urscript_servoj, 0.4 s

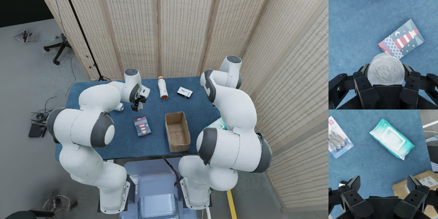R joints -9 -18 -9 -137 -3 119 47, 424 -390 304, 0 1 -100, -95 31 0, 85. L joints -13 0 -4 -136 0 136 47, 471 102 186, 0 0 -100, -94 33 0, 58. Camera -197 -32 1198, 53 -4 -85, -4 -100 1
servoj([-0.1581, -0.3119, -0.1580, -2.3835, -0.0440, 2.0755, 0.8196]) # right
rq_move(0) # right
servoj([-0.2272, -0.0004, -0.0771, -2.3804, -0.0019, 2.3759, 0.8234]) # left
rq_move(82) # left

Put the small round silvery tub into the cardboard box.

servoj([-0.3343, -0.0757, -0.2031, -2.3852, -0.0252, 2.3073, 0.4435]) # left
rq_move(201) # left
